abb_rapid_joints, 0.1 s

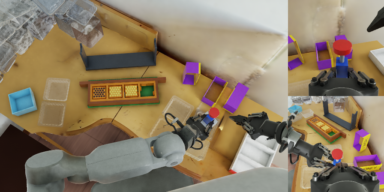R joints 28 -37 -91 124 49 -11 -30, 304 -346 203, 59 45 -67, 60 -80 0, 2. L joints 16 -82 67 -89 -59 23 -28, 346 -311 97, 38 -74 -55, -89 -46 0, 26. Camera 115 8 1083, 36 -9 -93, -25 -97 0
T_ROB_R: MoveAbsJ [27.9,-37.1,-90.8,124.5,49.2,-10.8,-30.5], vmax, fine, tool0;
T_ROB_R: g_MoveTo 2.3;
T_ROB_L: MoveAbsJ [15.5,-82.3,66.9,-89.5,-58.5,22.9,-28.5], vmax, fine, tool0;
T_ROB_L: g_MoveTo 26.1;

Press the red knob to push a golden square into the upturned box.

T_ROB_R: MoveAbsJ [30.2,-31.1,-93.2,125.4,51.1,-13.2,-25.2], vmax, fine, tool0;
T_ROB_R: g_MoveTo 2.0;
T_ROB_L: MoveAbsJ [14.8,-82.3,67.5,-89.5,-59.2,22.4,-28.7], vmax, fine, tool0;
T_ROB_L: g_MoveTo 0.0;
